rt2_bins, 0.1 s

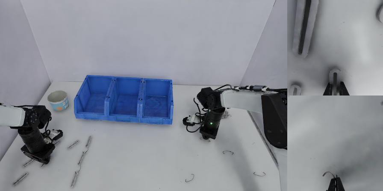R 403 -273 20, 5 -2 -100, 90 -43 6, 3. L 270 387 13, -2 0 -100, -35 -93 0, 12. Camera -133 0 706, 76 1 -65, 2 -100 2

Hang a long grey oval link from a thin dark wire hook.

0 126 147 138 134 110 129 250 130 126 133 127 125 127 231
